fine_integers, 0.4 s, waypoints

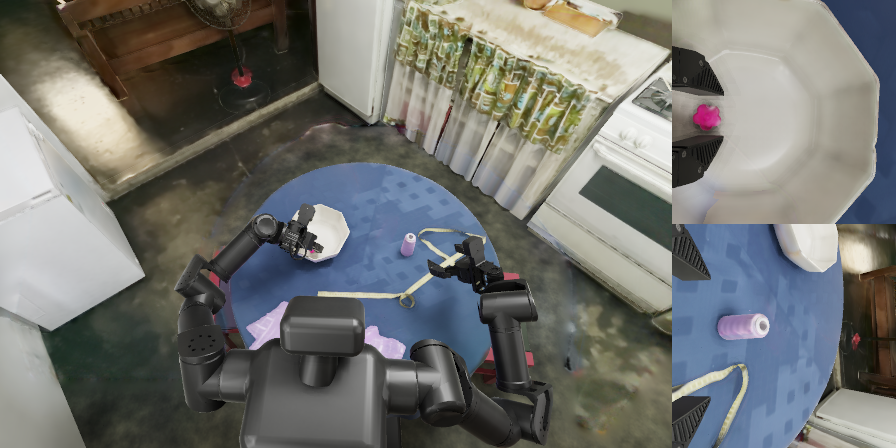R 461 -354 150, 66 43 -62, 54 -84 0, 108. L 535 87 30, 32 -11 -94, -35 -94 -1, 42. Camera -131 -46 1214, 55 3 -84, 5 -100 -1
46098,-35439,15001,-25178,-7394,-12186,10780,53544,8662,3030,29947,-5365,5321,4161

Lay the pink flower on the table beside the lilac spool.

46085,-35450,14994,-25183,-7388,-12183,10780,53526,8596,2494,29958,-5345,5259,4273
